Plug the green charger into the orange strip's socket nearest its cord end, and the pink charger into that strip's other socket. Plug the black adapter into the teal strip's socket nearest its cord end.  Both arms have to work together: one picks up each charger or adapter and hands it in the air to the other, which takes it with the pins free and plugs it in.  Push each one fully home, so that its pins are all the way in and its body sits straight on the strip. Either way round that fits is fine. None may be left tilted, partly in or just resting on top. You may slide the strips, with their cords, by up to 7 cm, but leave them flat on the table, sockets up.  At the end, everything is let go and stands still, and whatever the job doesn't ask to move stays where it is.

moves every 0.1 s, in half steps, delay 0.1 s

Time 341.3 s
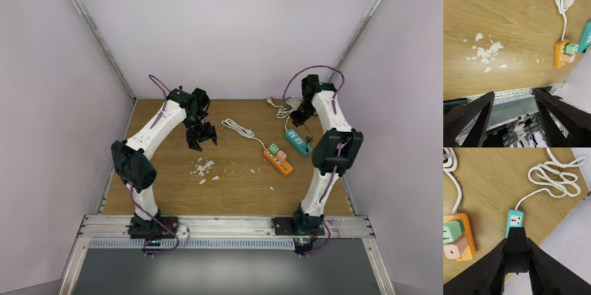C560 R592677388507598520577482562026 L488663344536592485592468524061

R511516506478522524490
R515516507483522521490
R511520498484518519490
R502516492486516517490
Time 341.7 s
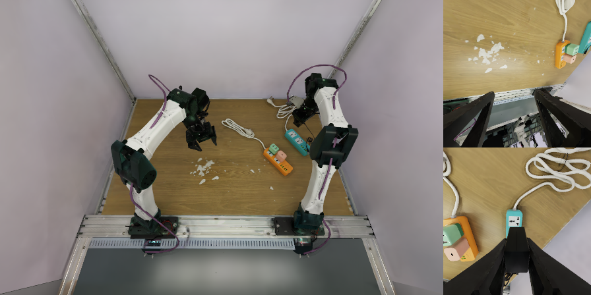C560 R595680391502599513582491557026 L488663344535593486592469524061

R499512496488514516490
R498512500491512514490
R498510500493510513490
R498512500496510511490
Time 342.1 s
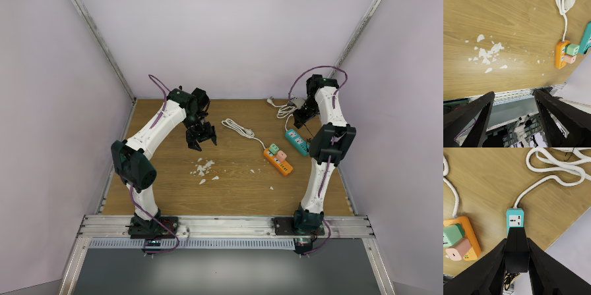C560 R596682391499600508584497554026 L488663344535593486592469524061

R500512500496508509490
R500510500498508510490
R498510502498506510490
R498508502498506508490
